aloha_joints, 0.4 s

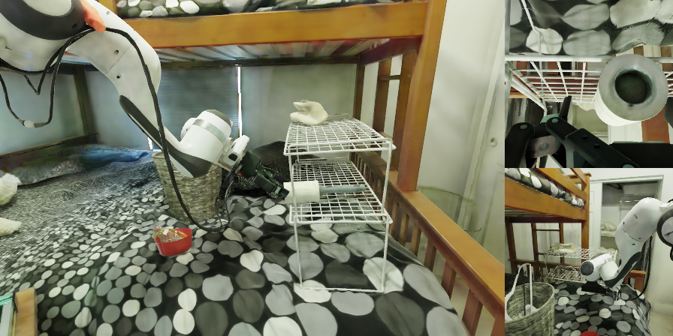R joints 41 39 -33 -103 -72 147 124, 748 53 203, 62 -59 -52, 69 73 0, 89. Camera 217 -492 503, 57 77 -29, 80 -60 -2
[0.720, 0.678, -0.570, -1.793, -1.257, 2.571, 2.158, 1.00]

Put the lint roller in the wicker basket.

[0.686, 0.748, -0.564, -1.717, -1.255, 2.598, 2.159, 1.00]
